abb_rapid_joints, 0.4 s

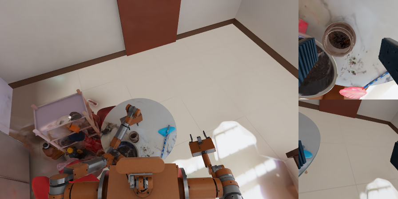R joints 70 -69 -85 -119 14 29 -9, 391 -382 258, 94 2 -35, 13 -95 29, 88. L joints -119 -117 116 -76 8 114 -57, 499 101 210, -1 -1 -100, 40 -91 0, 65. Camera -81 -42 1470, 55 1 -83, -3 -100 -2
T_ROB_R: MoveAbsJ [69.9,-69.3,-84.7,-118.7,13.5,29.5,-9.3], vmax, fine, tool0;
T_ROB_R: g_MoveTo 88.0;
T_ROB_L: MoveAbsJ [-119.2,-116.6,116.3,-76.3,7.5,114.2,-56.7], vmax, fine, tool0;
T_ROB_L: g_MoveTo 64.6;

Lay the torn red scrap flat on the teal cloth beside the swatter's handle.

T_ROB_L: MoveAbsJ [-125.9,-109.3,112.6,-81.8,0.9,121.7,-52.9], vmax, fine, tool0;
T_ROB_L: g_MoveTo 63.4;
